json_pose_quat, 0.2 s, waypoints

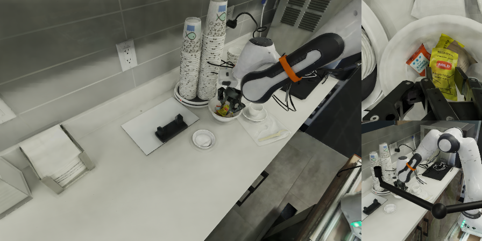R 592 62 36, 16 1 -99, -99 -6 -16, 36. Camera 269 607 620, 50 -43 -75, -63 -78 3
{"arm": {"position": [0.592, 0.062, 0.036], "rotation": [0.058, -0.725, 0.684, -0.055], "gripper": 0.036}}

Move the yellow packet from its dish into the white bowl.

{"arm": {"position": [0.593, 0.061, 0.032], "rotation": [0.063, -0.728, 0.681, -0.056], "gripper": 0.050}}
